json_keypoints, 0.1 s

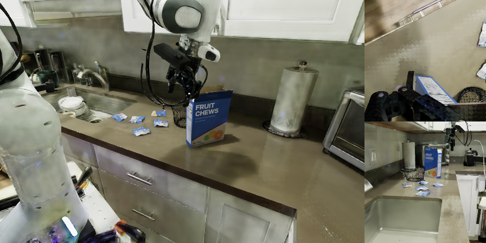R 434 -12 243, -11 26 -96, 10 96 25, 88. Camera -20 -494 498, 63 63 -46, 71 -70 1
{"arm": {"points": [446.3, -42.4, 358.0, 428.5, -63.5, 229.4, 439.0, 40.4, 256.1]}}

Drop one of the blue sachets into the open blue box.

{"arm": {"points": [435.9, -2.6, 348.3, 419.9, -27.1, 220.1, 433.7, 77.2, 243.7]}}
